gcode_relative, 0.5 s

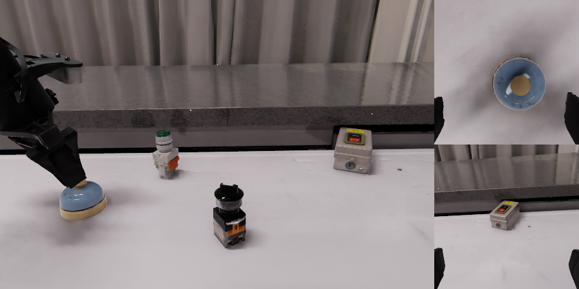R 177 -275 171, 98 4 -17, 2 -100 -9, 100. L 365 223 76, 26 -18 -95, -67 -74 -4, 100. Camera 3 -4 250, 92 2 -38, 1 -100 -2

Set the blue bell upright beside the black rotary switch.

T2 G91 G1 X6.9 Y-4.1 Z-7.7 A0.0 B1.1 C-1.4 S99.8
